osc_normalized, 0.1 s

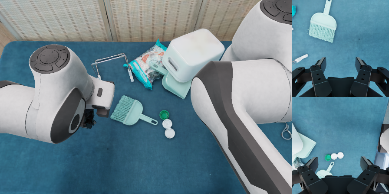R 323 -243 308, -5 0 -100, -100 -3 5, 85. L 349 118 217, 1 1 -100, -98 21 -1, 60. Camera 134 -41 858, 37 -1 -93, -7 -100 -1

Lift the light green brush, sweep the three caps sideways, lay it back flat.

[0.000, 0.000, 0.000, 0.000, 0.000, 0.000, -1.00, 0.011, -0.068, -0.057, 0.000, 0.000, -0.029, -0.25]
